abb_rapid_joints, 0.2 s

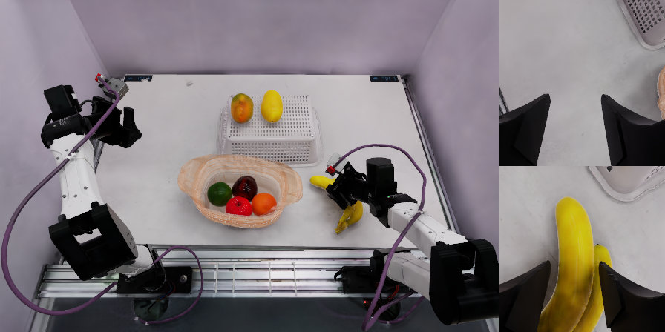R joints 8 60 18 1 -28 -37, 260 -209 53, 59 55 -60, 77 -60 22, 53. L joints 26 78 74 -46 39 35, 340 369 239, 73 -34 -59, -42 -91 1, 59. Camera -204 30 933, 52 2 -85, 0 -100 -2
T_ROB_R: MoveAbsJ [7.9,60.5,18.4,0.6,-27.7,-37.4], vmax, fine, tool0;
T_ROB_R: g_MoveTo 53.0;
T_ROB_L: MoveAbsJ [25.7,77.5,74.4,-45.6,38.6,34.8], vmax, fine, tool0;
T_ROB_L: g_MoveTo 59.1;

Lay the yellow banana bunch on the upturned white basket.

T_ROB_R: MoveAbsJ [7.6,62.8,17.2,5.0,-27.8,-37.9], vmax, fine, tool0;
T_ROB_R: g_MoveTo 52.6;
T_ROB_L: g_MoveTo 59.0;
